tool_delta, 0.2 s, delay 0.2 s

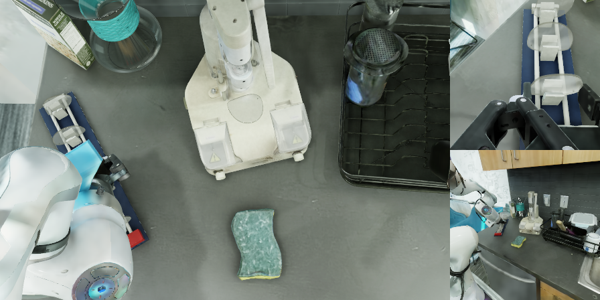R -334 849 255, -37 67 65, 87 0 50, 56. Camera 888, -10 95 31, 99 10 0

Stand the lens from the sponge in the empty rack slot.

R500500500500500500526
